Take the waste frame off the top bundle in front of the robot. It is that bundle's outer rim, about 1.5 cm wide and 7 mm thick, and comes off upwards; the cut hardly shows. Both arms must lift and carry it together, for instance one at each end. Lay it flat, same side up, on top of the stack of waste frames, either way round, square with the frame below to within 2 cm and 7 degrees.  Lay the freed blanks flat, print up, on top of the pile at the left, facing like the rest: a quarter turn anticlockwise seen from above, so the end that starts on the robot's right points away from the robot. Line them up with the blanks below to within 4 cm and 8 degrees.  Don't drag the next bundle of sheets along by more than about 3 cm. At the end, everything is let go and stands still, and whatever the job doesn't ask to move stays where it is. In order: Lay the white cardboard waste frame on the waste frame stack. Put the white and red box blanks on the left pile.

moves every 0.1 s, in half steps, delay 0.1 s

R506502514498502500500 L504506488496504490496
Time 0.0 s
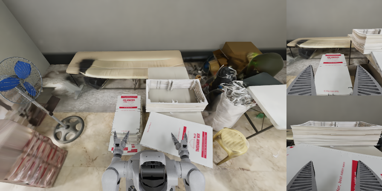C552 R574791362504538592600497497118e550741202 L440785366500532595600503499119e437737201

R509506528496506502500 L511514476491508480495
R515502540496508502500 L513522464487512470488
R515502546496508502500 L515524458485514464492
R516502554496510502500 L515528454483514460488e476470493
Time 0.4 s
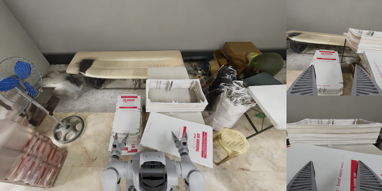C552 R577793367508541591600498492118e550750207 L442788361512537592599486492107e437733200

R516502560496510502500 L517532452481516457492e460478499
R520500565496510502500 L521532451481518459487
R520500567496512502500 L521530455481518459492
R520500569496512502500 L519528457481518457488
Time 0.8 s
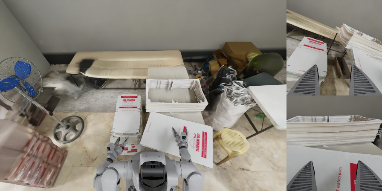C552 R580796378514546588599499485118e549767222 L446793351534541585589456485091e431730200

R522504569494512502500 L517528458481518457493
R522504569494512502500 L517526458481518457488
R520502569494512504500 L517526458481518459492
R520504567494512504500 L515526458483516460488
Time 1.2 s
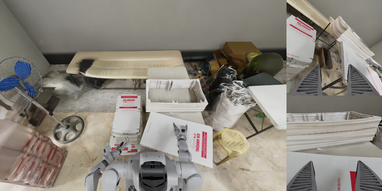C552 R585798390520550584597499477118e547780245 L450798342556537574569429483075e419732205

R520502567496512502500e491526614 L515524458483516458492
R520506565496510502500 L517524456481518455488
R514510564494508504500 L515526458481518457492
R516512556494506502500 L515526458481518457487
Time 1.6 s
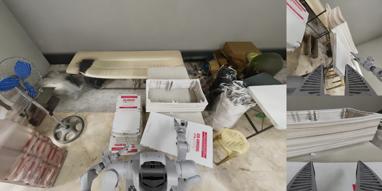C552 R589800402526554580595499470118e545785265 L453802333574525562542410487058e407735213

R519512553 L515524458483518458491
R519516543496502502500 L519526461483516460488
R515514538 L523530465483516462492
R509512532 L536530487489512472493e468534567
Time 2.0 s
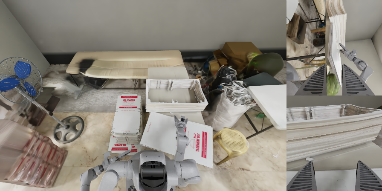C552 R592803411527557578594500467118e546786277 L458807324586507551511401495041e398741226

R507512526 L546528509492508484500e485534552
R505508522498500500500 L541518519498504494500
R505506518 L531510523
R504502510 L518504515
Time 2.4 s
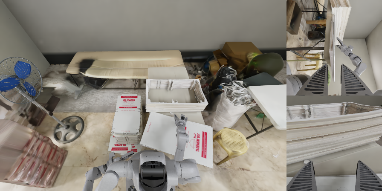C552 R593805416527558577595500467118e547786282 L467813324589500546500400500037e395747234

R504502502 L508498506
Re510502500 L502498502
hold
R506502500
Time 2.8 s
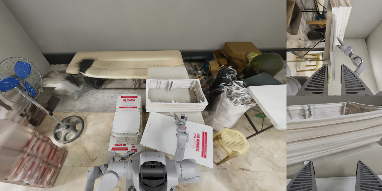C552 R593805417527558577595500468118e548786283 L468813326589500546500400500037e396749235

hold
hold
hold
hold
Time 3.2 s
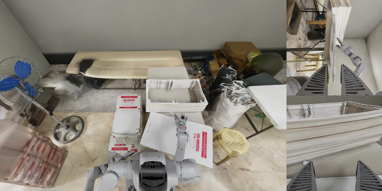C552 R594806417527558577595499467118e548786283 L468813326589500546500400500036e396749235

hold
R498516500
R500536500
R498542496
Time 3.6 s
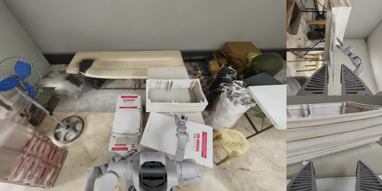C552 R594807417527558577594499467118e548786282 L468813326589500546500400500036e396749235

R494538494
R488522488
R485510482
R481502471
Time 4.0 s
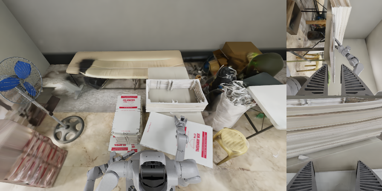C552 R595813415528558577594499467118e548786277 L468813326589500546500400500036e396749235

R479502463
R475506457498496502500e507500450
R475508455e509500448
R477510453
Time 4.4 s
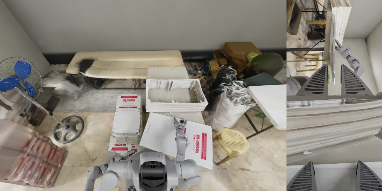C552 R591812409526557577595500468118e548786270 L468813326589500546500400500036e396749235

R477510453498496500500
R479510461
R483512470
R485498482
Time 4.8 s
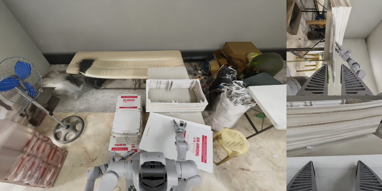C552 R589812402526557578595500468118e548785262 L468813326589500546500400500036e396749235

R486486488
R484454484
R485426478
R488446488
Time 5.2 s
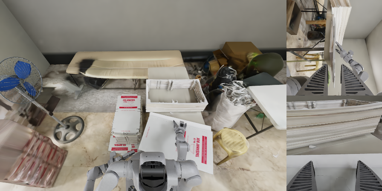C552 R587806399525558577595500469118e548785262 L468813326589500546500400500036e396749235

R498480496e516504504
R502496500
hold
Re486496496
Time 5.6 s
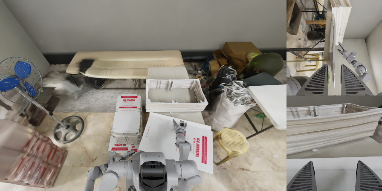C552 R586801398525558578595501469118e551786264 L468813326589500546500400500036e396749235

Re478496493
R504502498e476496493
Re478496493
Re476496493
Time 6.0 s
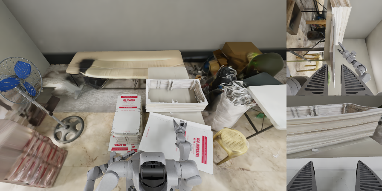C552 R587802398525558578595500469118e552787265 L468813326589500546500400500036e396749235

Re476494493
Re476494491
Re474494491
Re474494491
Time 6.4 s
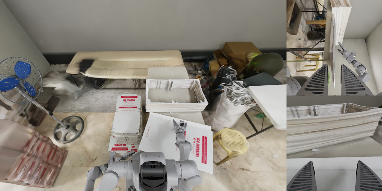C552 R586802398525558578595500470118e552787264 L468813326589500546500400500036e396749235

R521496477504502506494 L502500500
R539494455506504510494 L504500502
R552490433510504516486 L504500502
R556488422511504520489e529474391 L504500502
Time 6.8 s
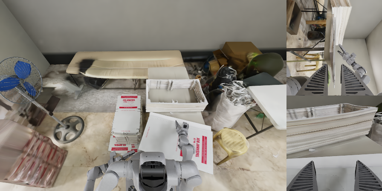C552 R592801392523557579595506468110e554785258 L468813326589500546500400500036e396749235

R562488414513506520483e528462375 L504500502
R567490410513506518489 L504498502e488490510
R567494406511508520484 L504498502e486490512
R567494406511508522490 L500504500
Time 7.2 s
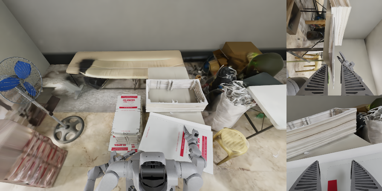C552 R606797376518552584591522466087e558778237 L469812327589499546499400500036e395749236

R561494404513510524485e487430402 L502504500
R559496400515512526491e481420401
R557500392515514526487 L502502502
R549502387517516527492
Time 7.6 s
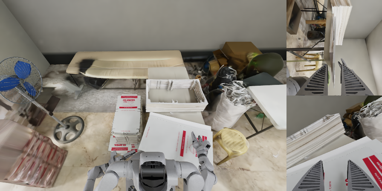C552 R617794358515545588583542464067e554765219 L470813326589500546500400500036e394748237

R539502383519522531490e436414442 L502500502e490494510
R533502381521524533494e440408446 L502500502e490492512
R523508379519526533493 L500504500
R515508378519526533500
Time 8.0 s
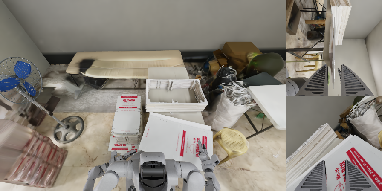C552 R624793336518535592567565463054e542750209 L470813327589499546499400500036e393747238

R509506382523528533494e469390457 L500502500
R513508378519528531500 L502502502
R511508378517526530494
R507506384521526533500e491430482
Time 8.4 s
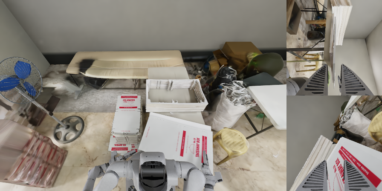C552 R625793315528524593542584466046e535733203 L471813327589500546500400500036e393747238

R507506384521526533495e496440484 L502500502500502500500e492496512
R507506382519524531500 Le492496512
R501514388521526529494
R495524394525528529500 L500502502
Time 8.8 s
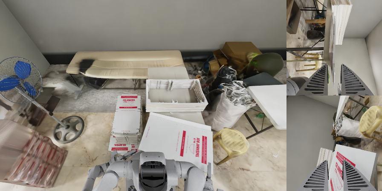C552 R627794292540516590516596476040e533723201 L471813327589500545500400500036e392747239

R490546416525530521500e498512504
R486564436526532511500e498538512 L502502502
R487568462522528503500
R491566480520524501500
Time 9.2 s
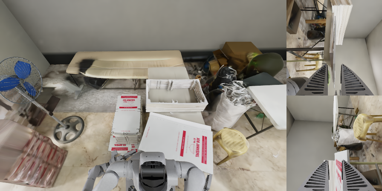C552 R625803276556506582500600492036e531726203 L471813327589500545500400500036e392747239

R498550498512516500500
R506538510506508500500e528526497 L502500500e492494510
R506518508e530506487 Le492494510
R502504506
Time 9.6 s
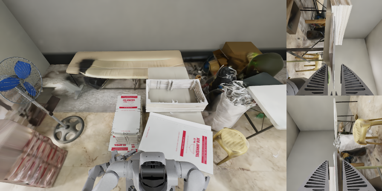C552 R625812275564501577499600500036e531736206 L471813328589499545500400500036e392747240

hold
hold
hold
hold
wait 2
